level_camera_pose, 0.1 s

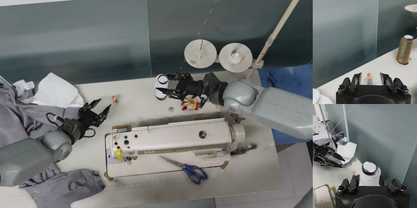R 17 1070 445, -77 54 35, 41 0 91, 46. L -200 1191 411, 43 54 73, 86 0 -50, 46. Camera 1316, 0 95 32, 100 0 0
R504768361423554535541500591046 L450798353543554573586500450046

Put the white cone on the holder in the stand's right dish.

R511758364429552547555499584001
